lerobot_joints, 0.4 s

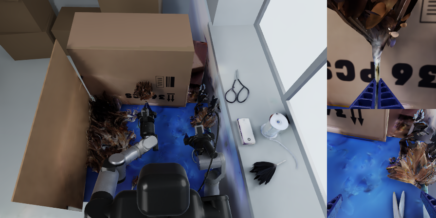R joints -11 -7 -6 -139 -13 87 -94, 439 -221 194, 81 11 -57, 16 -99 3, 103. L joints -65 13 -77 -40 -43 54 -38, 670 65 152, 100 3 0, 3 -100 2, 6. Camera -28 -31 1312, 49 -1 -87, -4 -100 -1
{"right_j1.pos": -10.8, "right_j2.pos": -7.4, "right_j3.pos": -6.1, "right_j4.pos": -139.3, "right_j5.pos": -13.4, "right_j6.pos": 87.2, "right_j7.pos": -93.7, "right_grip.pos": 100, "left_j1.pos": -64.9, "left_j2.pos": 12.7, "left_j3.pos": -76.8, "left_j4.pos": -39.9, "left_j5.pos": -43.2, "left_j6.pos": 54.0, "left_j7.pos": -37.8, "left_grip.pos": 5}

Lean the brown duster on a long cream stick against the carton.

{"right_j1.pos": -10.8, "right_j2.pos": -7.4, "right_j3.pos": -6.1, "right_j4.pos": -139.3, "right_j5.pos": -13.4, "right_j6.pos": 87.2, "right_j7.pos": -93.7, "right_grip.pos": 100, "left_j1.pos": -66.1, "left_j2.pos": 9.1, "left_j3.pos": -77.6, "left_j4.pos": -31.2, "left_j5.pos": -45.0, "left_j6.pos": 51.1, "left_j7.pos": -41.9, "left_grip.pos": 0}
